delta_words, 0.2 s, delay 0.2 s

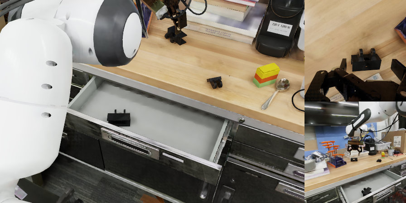R 62 591 919, 7 98 18, -57 -11 82, 83. Camera 1012, 0 73 69, 100 0 0

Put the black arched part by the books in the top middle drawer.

R left 2 down 42 away 10 tipaway 0 open 1
